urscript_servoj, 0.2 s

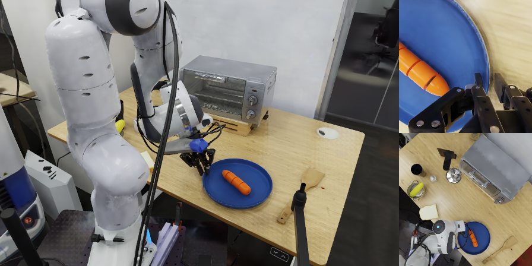R joints -42 -2 11 -163 -56 158 36, 296 -199 27, -8 -32 -94, 23 91 -33, 22. Camera -505 -272 736, 82 9 -56, 11 -99 0
servoj([-0.7260, -0.0422, 0.1862, -2.8374, -0.9845, 2.7580, 0.6197])
rq_move(191)

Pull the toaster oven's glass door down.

servoj([-0.7274, -0.0368, 0.1853, -2.8380, -0.9917, 2.7604, 0.6252])
